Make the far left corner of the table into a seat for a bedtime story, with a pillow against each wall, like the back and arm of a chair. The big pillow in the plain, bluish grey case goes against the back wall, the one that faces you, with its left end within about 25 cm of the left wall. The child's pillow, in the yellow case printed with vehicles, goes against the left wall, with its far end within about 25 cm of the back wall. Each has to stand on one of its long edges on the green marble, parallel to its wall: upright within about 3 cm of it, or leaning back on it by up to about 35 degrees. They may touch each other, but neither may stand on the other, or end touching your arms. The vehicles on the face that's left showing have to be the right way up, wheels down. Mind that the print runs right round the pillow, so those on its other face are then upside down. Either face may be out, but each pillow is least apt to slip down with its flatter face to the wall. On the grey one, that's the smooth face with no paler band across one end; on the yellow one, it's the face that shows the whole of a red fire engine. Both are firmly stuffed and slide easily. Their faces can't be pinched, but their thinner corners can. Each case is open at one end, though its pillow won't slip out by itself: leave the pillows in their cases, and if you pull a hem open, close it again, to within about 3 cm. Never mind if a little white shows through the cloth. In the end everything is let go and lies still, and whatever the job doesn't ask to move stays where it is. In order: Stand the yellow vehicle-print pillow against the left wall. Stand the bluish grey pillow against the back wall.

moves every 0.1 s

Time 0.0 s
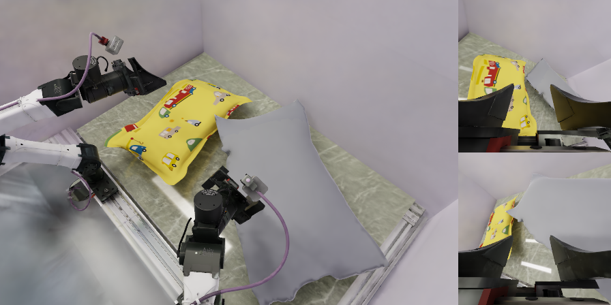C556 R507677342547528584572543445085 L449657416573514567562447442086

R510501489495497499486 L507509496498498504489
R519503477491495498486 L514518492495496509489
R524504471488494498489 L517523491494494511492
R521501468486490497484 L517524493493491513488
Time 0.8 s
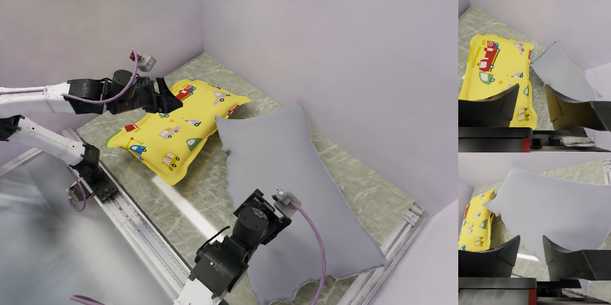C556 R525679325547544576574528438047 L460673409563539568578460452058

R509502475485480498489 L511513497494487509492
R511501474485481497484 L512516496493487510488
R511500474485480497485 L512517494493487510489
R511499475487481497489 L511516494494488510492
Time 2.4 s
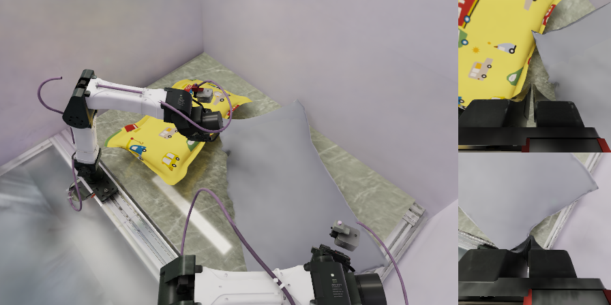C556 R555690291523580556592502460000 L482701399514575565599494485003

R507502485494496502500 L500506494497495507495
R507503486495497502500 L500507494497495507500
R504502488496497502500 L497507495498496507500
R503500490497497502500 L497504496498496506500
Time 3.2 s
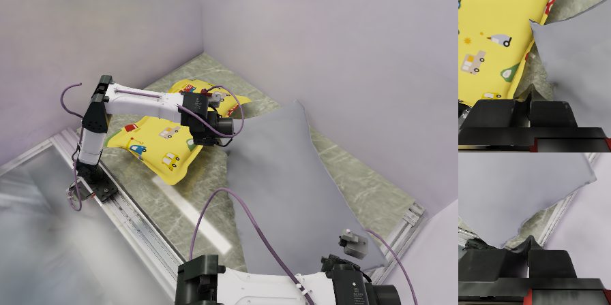C556 R560693285520584551593500463000 L486705396506579562599501490000

R499498494498499502500 L496501498499498504500
R498497496 L494499499500498504500
R497496498 L493497499500498503500
R497496499 L494497500
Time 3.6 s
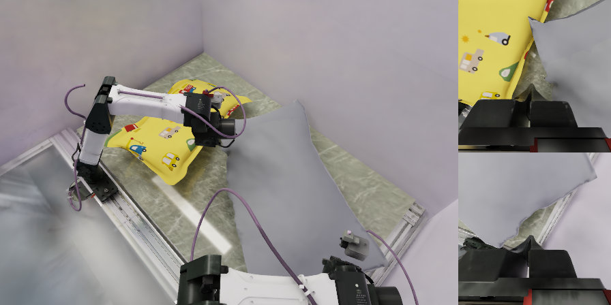C556 R561694284520584550593500463000 L486706396504579561600502491000

R497496499 L494497500
R497496499 L495498500
R497498499 L496499500
R497500500 L498500500
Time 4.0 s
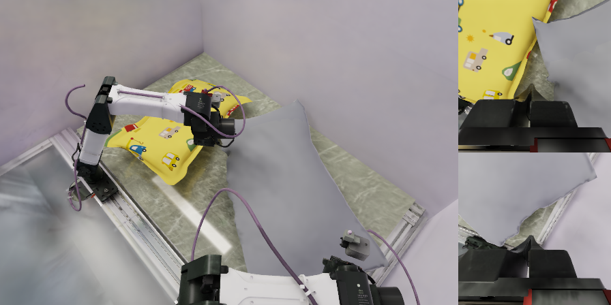C556 R560693284519585550593501464000 L484705396502579561600504492000

hold
hold
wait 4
L501514502502501499500
L502529503
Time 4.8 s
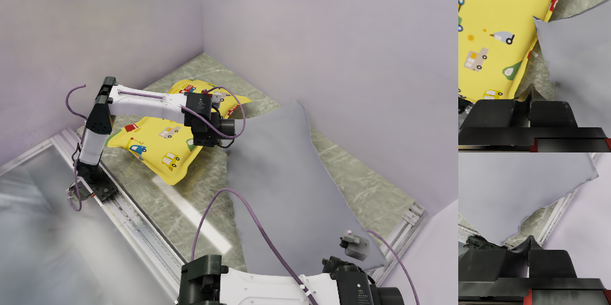C556 R560693284518585550593501464000 L484707396501579561600505492000

L501536503
L502539505503500498500
L506540506504500497500
L505539507504500497500
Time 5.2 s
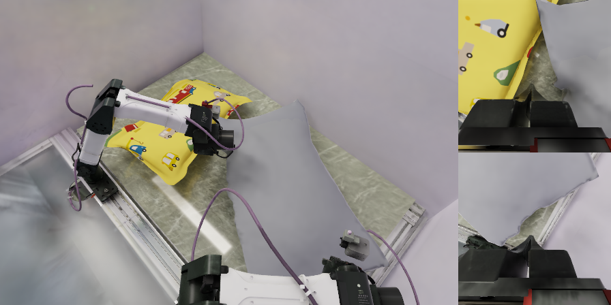C556 R560693284518585550593501464000 L483719396500579561599507492000

L497531518505499497500
L488523529505498497500
L487513530505498497500
L484499538505497496500
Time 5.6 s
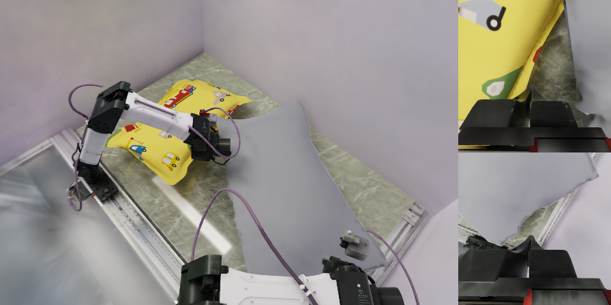C556 R560693284518585550593501464000 L478730400496578563599510494000

L484487542506497494500
L484484537506498494500
L479485539506498496500
L474489542507498498500
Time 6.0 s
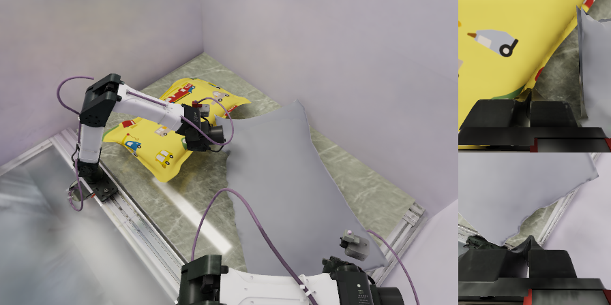C556 R560693284518585550593501464000 L474728409498577564600504498000

L474492539506498499500
L472492542507497500500
L472491544507497500500
L475491539507498500500
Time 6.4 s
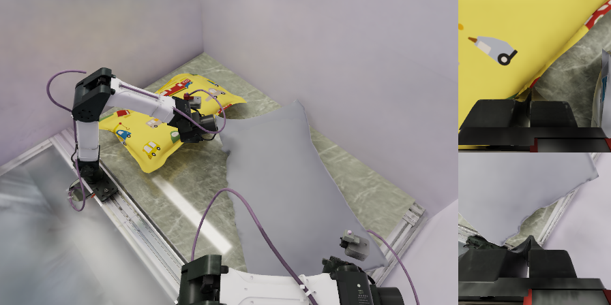C556 R560693284518585550593501464000 L467729419495575565600504502000

L472491542508498500500
L472490543508498500500
L474491539508498500500
L473491542508498500500
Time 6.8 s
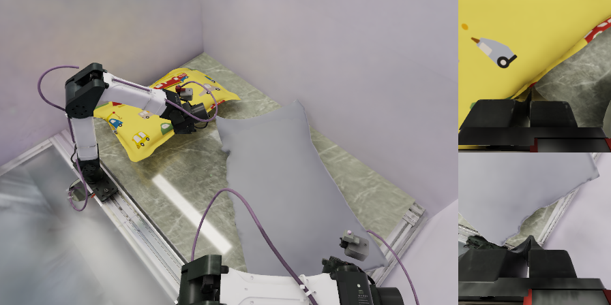C556 R560693284518585550593501464000 L459728429493573567600504506000

L473491543509498500500
L475492538508498500500
L475491537508499500500
L476490535507499500500
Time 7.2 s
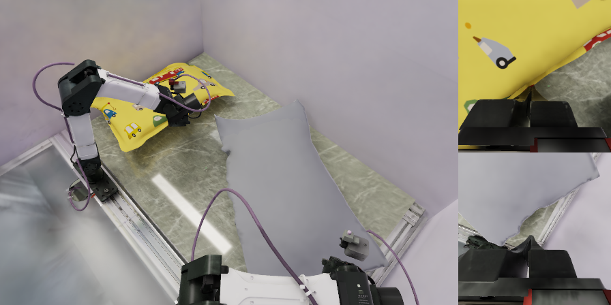C556 R560693284518585550593502464000 L453729438490571570599505509000

L476490533506500500500
L476490531505500499500
L488485511507500499500
L500480491508500499500
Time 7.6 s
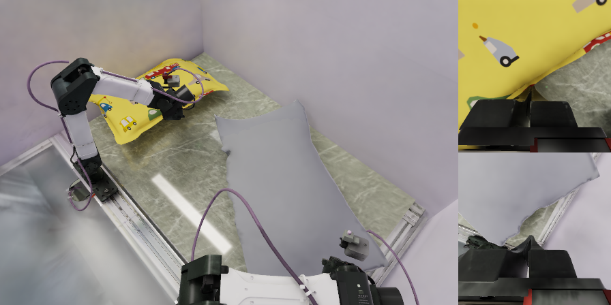C556 R560693284518585550593502464000 L447727445489569571599505511000

L497465479510499500500
L489453475512497501500
L471447481514494500500
L457447486516492499500
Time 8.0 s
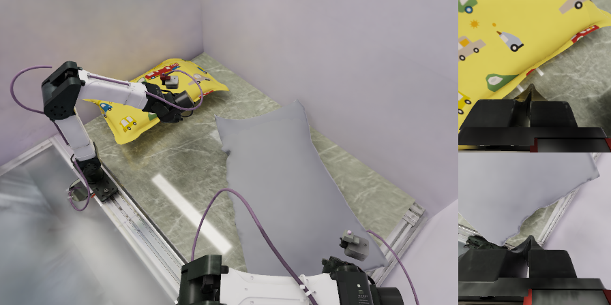C556 R560693284518585550593502464000 L447716436490563577599504509000

L455464492513493500500
L457483494509494503500
L466497496506496504500
L474502497505497504500
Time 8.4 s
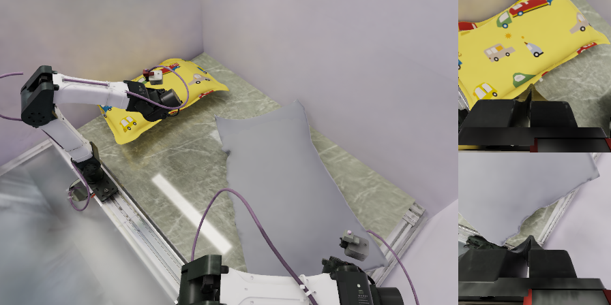C556 R560693284518585550593502464000 L437710434486557581599503514000

L478500498504498502500
L481497499505498501500
L482496499505498500500
L482497499505498501500
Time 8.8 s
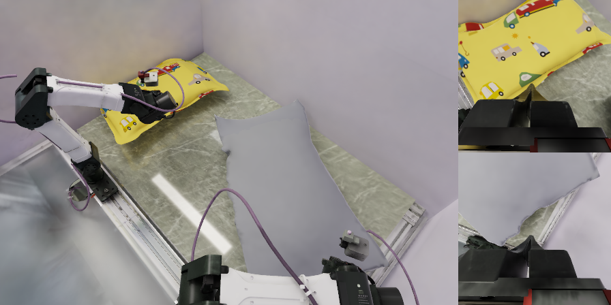C556 R560693284518585550593502464000 L433709433485555582599504515000

L483498499504498501500
L486499499504498501500
L489500500503499501500
L490500500503499501500
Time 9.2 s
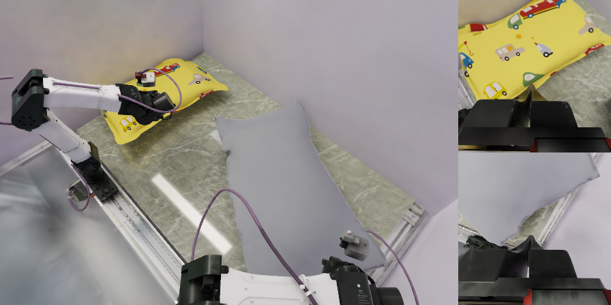C556 R560693284518585550593502464000 L432709433485554583599504516000

L491500501
L492499501
L492499501
L494499501
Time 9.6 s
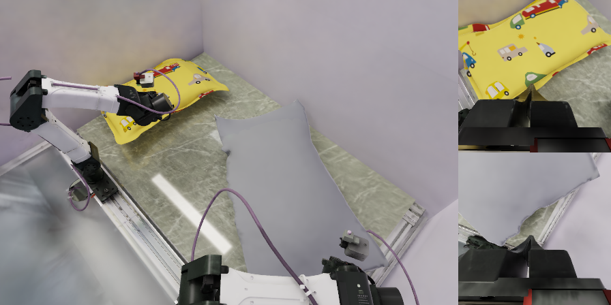C556 R560693284518585550593502464000 L430709433484553583599504516000

L497499502
hold
hold
hold
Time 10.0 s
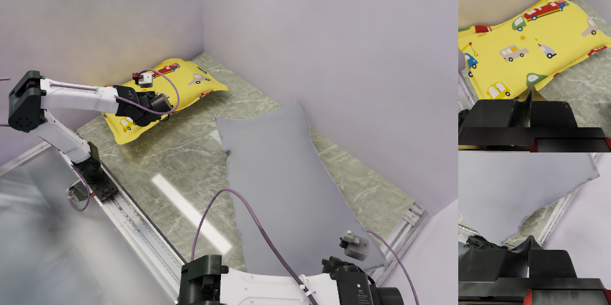C556 R560693284518585550593502464000 L429709433484552584599504517000

hold
hold
hold
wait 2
L507512505502497501500
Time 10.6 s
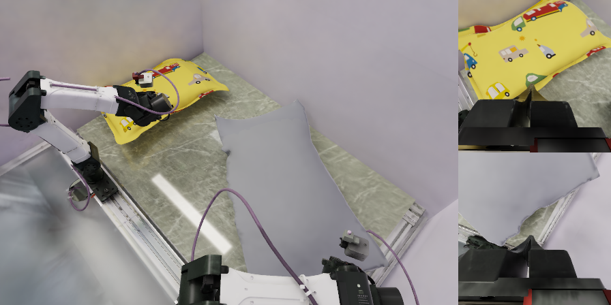C556 R560693284518585550593502464000 L430709433484551584599503517000

L515523511505494502500
L515533511506493502500
L512535509506493499500
L508528508506495495500
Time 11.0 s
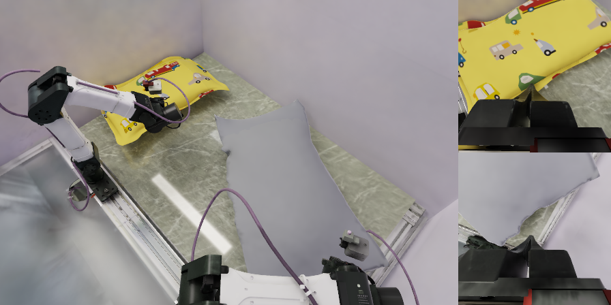C556 R560693284518585550593502464000 L433718436478547586598508520000

L502529508503496495500
L496531513501497497500
L492529518500497498500
L489530522
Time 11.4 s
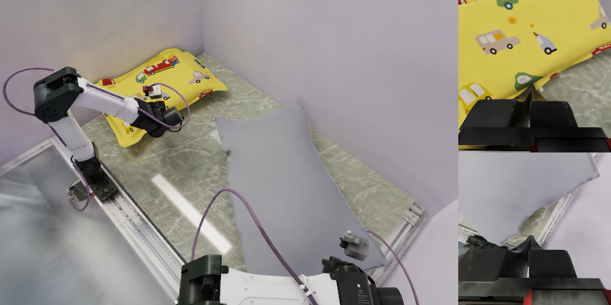C556 R560693284518585550593502464000 L433724439479544587597501523000

L489530523497499501500
L491528526497501503500
L492524530497501503500
L498517536498502501500
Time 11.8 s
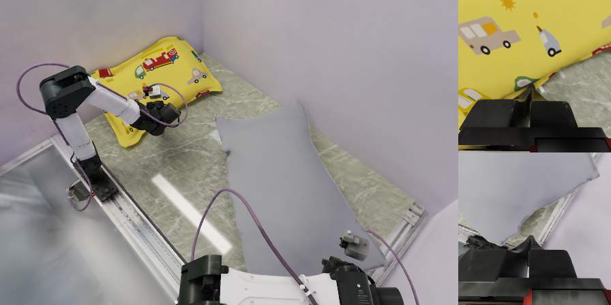C556 R560693284518585550593502464000 L430731447477545587597503524000

L499513541498502501500
L495508547500502501500
L495503551502503502500
L489495556506502502500
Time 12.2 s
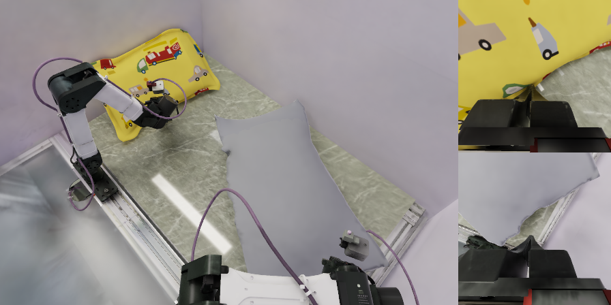C556 R560693284518585550593502464000 L431735456482547586598503519000

L482490561509501503500
L486486550510500502500
L487482551513501501500
L487479552515501499500
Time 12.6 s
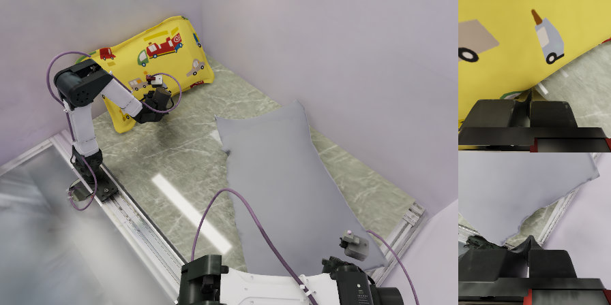C556 R560693284518585550593502464000 L426737467482544588598508516000

L488480548514501497500
L501479549513501496500
L514478550512501496500
L522479549512501496500
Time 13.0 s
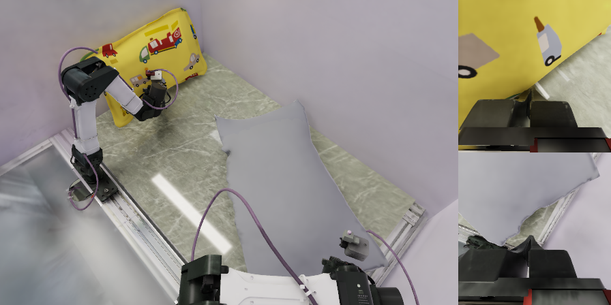C556 R560693284518585550593502464000 L425737477483539590598510515000

L523478550511502495500
L518479544510502495500
L515481541509501494500
L514481538509501494500
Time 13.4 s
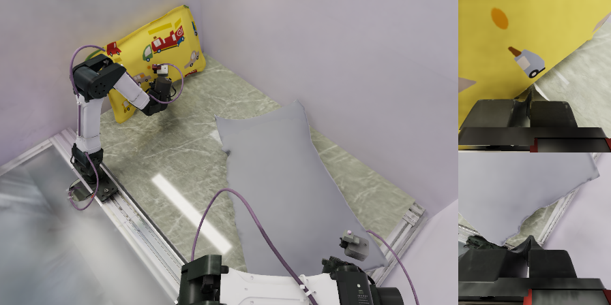C556 R560693284518585550593501464000 L429736485483536592599510514000

L512482531508502494500
L507483527507502494500
L503484525507501494500
L502484526507501494500
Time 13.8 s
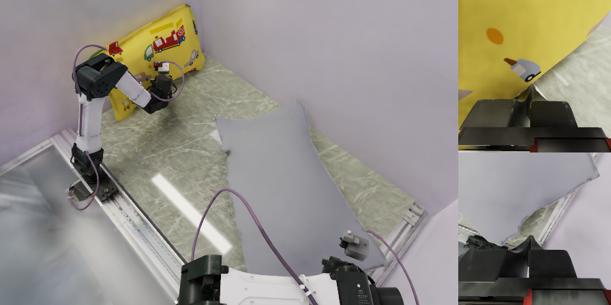C556 R560693284518585550593501464000 L429735488484535592599510514000

L501484527507501494500
L501484526507501494500
L501483526507501494500
L503484523507501494500
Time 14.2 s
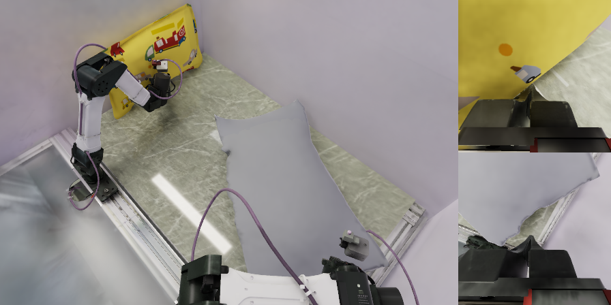C556 R560693284518585550593501464000 L427735491483534593599509514000

L505484521507501494500
L506485519507502494500
L507485518507502494500
L507485518506502494500
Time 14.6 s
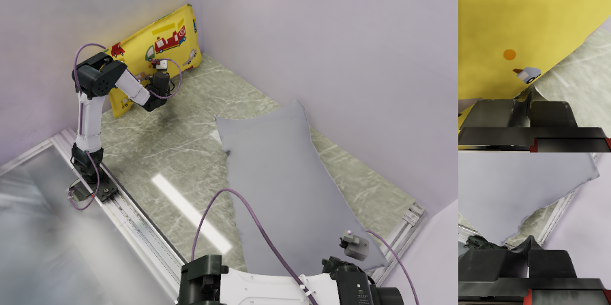C556 R560693284518585550593501464000 L427735492484533593599509514000

L507485517506502494500
L506486516506501495500
L503487513506500496500
L501488509505499497500
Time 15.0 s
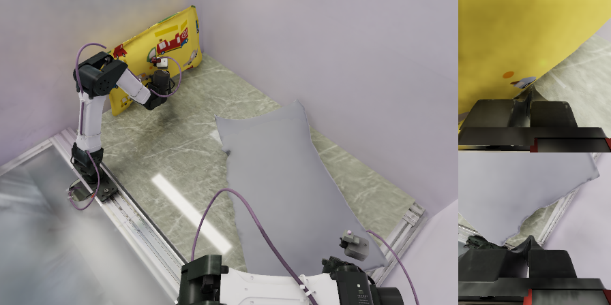C556 R560693284518585550593501464000 L429734495487532594599506512000

L500490506504499498500
L499491504503498498500
L498492504503498498500
L498492504502498499500
L498492503502498499500
L498493503502498499500
L498493503502498499500
L498493503502498499500
L498493503502498499500
L498493503
L498493503
L498493503
L498493503
L498493503
L498493503
L503491493502500499500
L508489482
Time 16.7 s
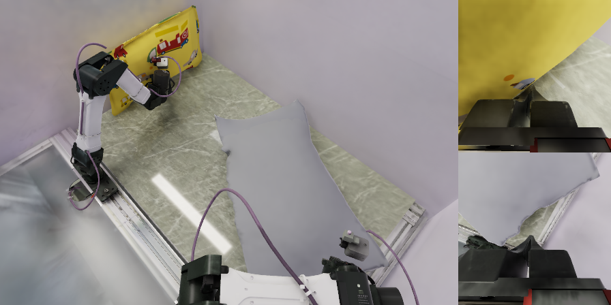C556 R560693284518585550593501464000 L429733495488531594599505511000

L512477474502502499500
L515465466502503499500
L513456465498505500500
L510460466493507503500
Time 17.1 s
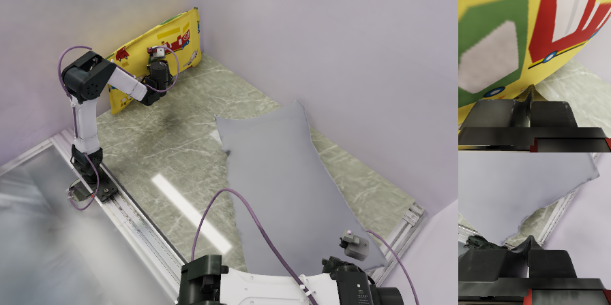C556 R560693284518585550593501464000 L432712494488518598599495513000

L505471468488508507500
L506478470485508510500
L508478473484509511500
L509478473484509511500
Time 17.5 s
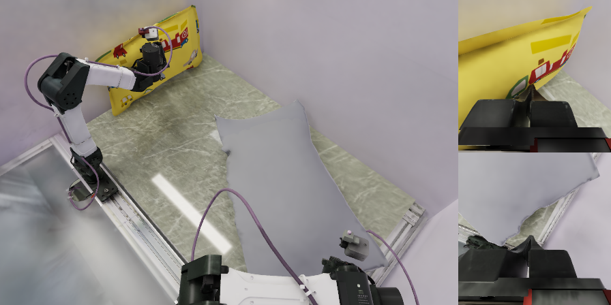C556 R560693284518585550593501464000 L432689492489515598599492512000

L508483474483510512500
L507491475482511513500
L505513480481511514500
L504533484480511514500
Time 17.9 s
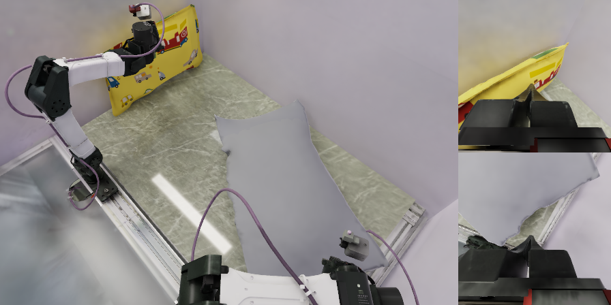C556 R560693284518585550593501464000 L431670491490513599599490512000

L503547487480510514500
L506551487481510513500
L509548487482511512500
L507548489483510512500
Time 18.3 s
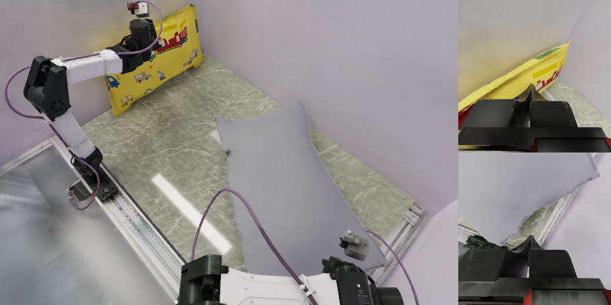C556 R560693284518585550593501464000 L429671492491515598599492511000

L505548490483509512500
L504548490483509512500
L505549489483508512500
L506550488483508512500
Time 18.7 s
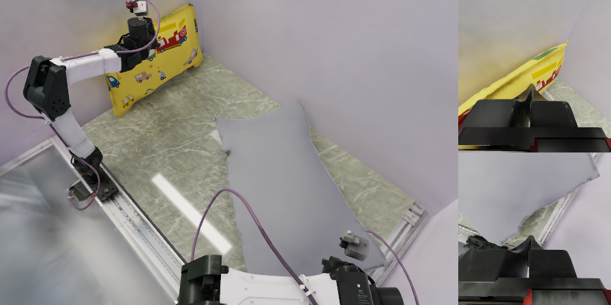C556 R560693284518585550593501464000 L429670493492515599599492509000

L507550487483507512500
L507551486483507512500
L507550486483507511500
L507550486483507511500
L506550486483507511500
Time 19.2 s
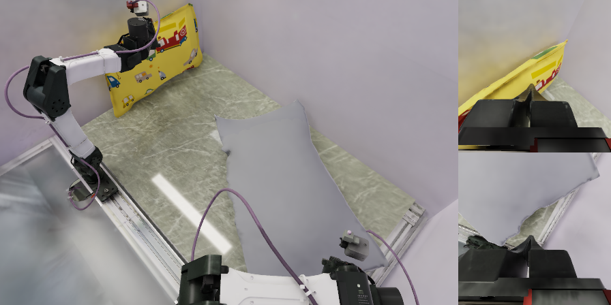C556 R560693284518585550593501464000 L429671493494516599600494507000

L505548487484506511500
L503545488485504510500
L500540489487502509500
L500523492492501505500
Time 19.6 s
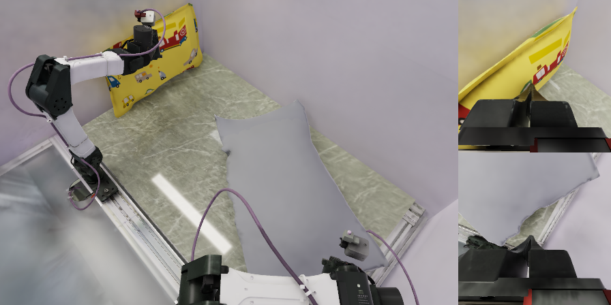C556 R560693284518585550593501464000 L429684490495529595600504504000

L501501496
L502489500502500498500
L503486501504500497500
L503486501504500497500
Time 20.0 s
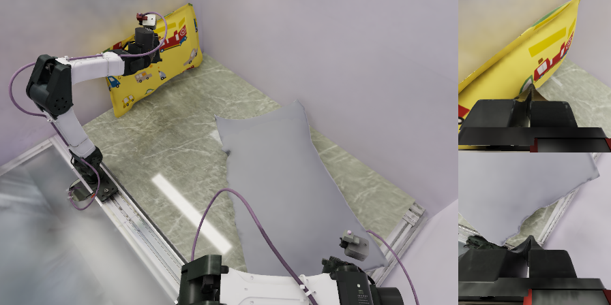C556 R560693284518585550593501464000 L429686489495532595600506503000

L503486501504500497500
L502486501504500497500
L501486502504500497500
L501487502504499497500
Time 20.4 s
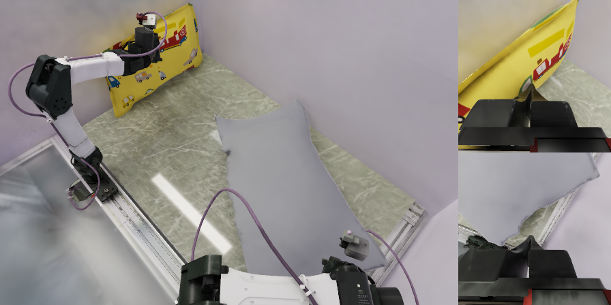C556 R560693284518585550593501464000 L429685489496531595600505503000

L501489502503499498500
L501493502
L500496502
L499498501
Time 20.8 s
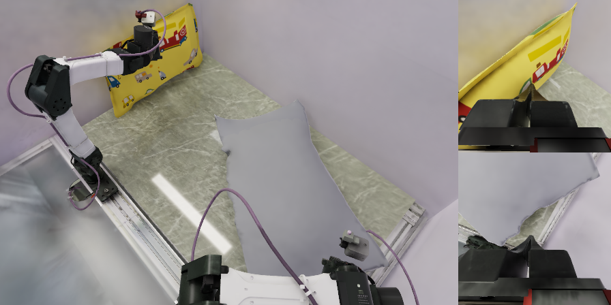C556 R560693284518585550593501464000 L430683490496529596600504503000

hold
hold
hold
hold
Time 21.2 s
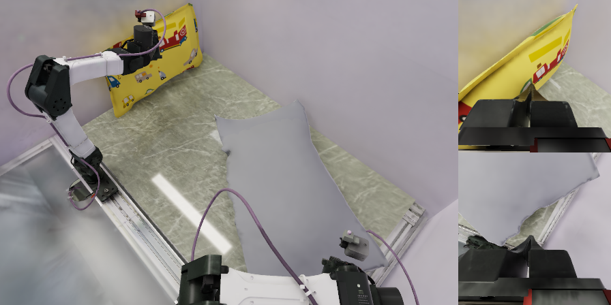C556 R560693284518585550593501464000 L429683490495529596600504504000

hold
hold
R499515500501499500500 L506502491
R498530500502499500500 L512502482
R497536500503498500500 L514502477
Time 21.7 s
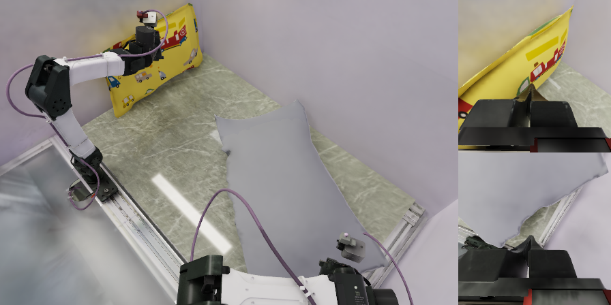C556 R558698284516585550593503464000 L432681488496528596600504503000

R500539500504498498500 L515504471499501500500
R504537501505497495500 L512509467497501501500
R505534503505497494500 L509516468495500502500
R506532508505497494500 L513522465493503504500
